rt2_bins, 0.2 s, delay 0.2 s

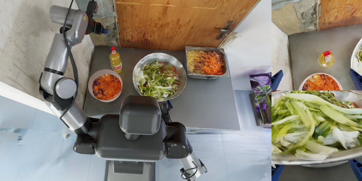R 298 -203 59, 96 10 -27, 10 -99 0, 101. L 538 219 510, 57 -10 -82, -16 -99 1, 101. Camera -41 -11 1164, 34 0 -94, 5 -100 1

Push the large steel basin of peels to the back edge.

0 138 128 128 128 128 127 0 128 128 128 128 128 128 0
